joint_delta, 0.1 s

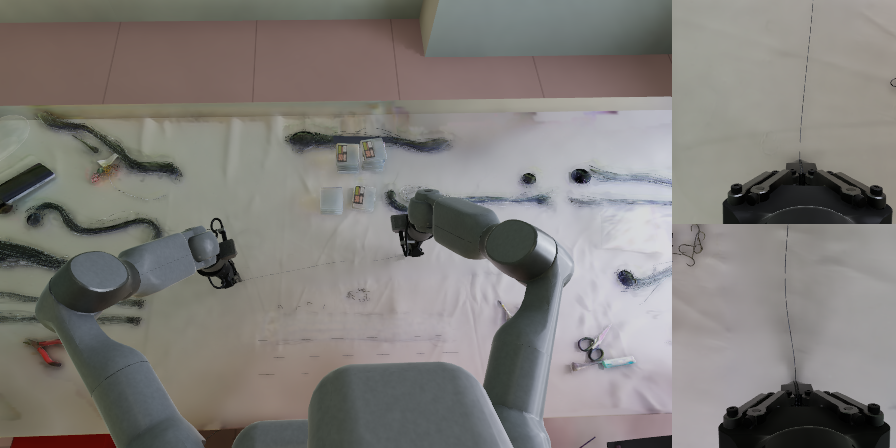R joints 28 67 -115 61 51 -15 -42, 559 -229 10, 0 0 -100, 100 6 0, 3. L joints -30 -54 115 -74 -61 15 27, 491 262 9, 6 -21 -98, -96 -28 0, 3. Camera 58 22 1312, 42 -3 -91, -3 -100 2

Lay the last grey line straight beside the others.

R497500500495499503499497 L503501501500501500498497
